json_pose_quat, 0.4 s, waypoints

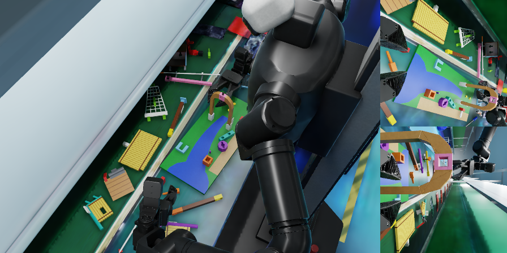R 265 -104 111, 13 99 0, 99 -13 0, 31. L 233 324 190, 25 -78 -57, -95 -31 0, 30. Camera -68 731 1265, 26 -50 -83, -89 -46 0
{"right": {"position": [0.265, -0.104, 0.111], "rotation": [0.468, -0.532, -0.467, -0.530], "gripper": 0.031}, "left": {"position": [0.233, 0.324, 0.190], "rotation": [0.273, 0.717, -0.522, 0.374], "gripper": 0.030}}

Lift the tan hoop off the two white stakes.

{"right": {"position": [0.265, -0.104, 0.112], "gripper": 0.012}, "left": {"rotation": [0.273, 0.716, -0.523, 0.373]}}
